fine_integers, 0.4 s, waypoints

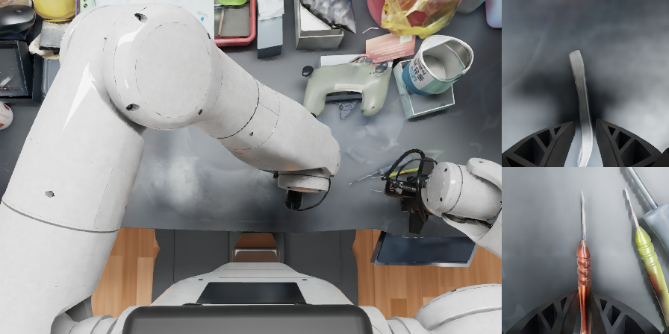R 160 -330 13, 0 1 -100, 98 -22 0, 9. L 215 -77 13, 0 0 -100, 11 99 0, 26. Camera 142 -6 854, 10 2 -99, 0 -100 -2
15964,-33003,1306,-24515,-19561,-29,914,21462,-7746,1254,-1676,-31362,-48,2628

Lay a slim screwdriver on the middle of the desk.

15964,-33003,1306,-24515,-19561,-29,0,21439,-7720,1885,-1648,-31365,-31,2750
